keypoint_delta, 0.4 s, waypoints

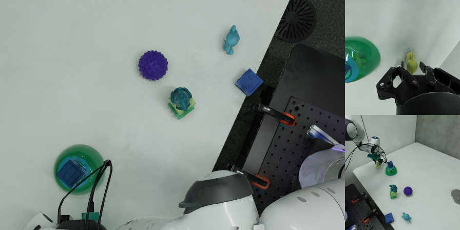R -273 1305 -290, 0 99 -15, 3 -15 -99, 59. Camera 1363, 0 100 4, 100 0 0

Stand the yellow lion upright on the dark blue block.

R498503499503491442499509558
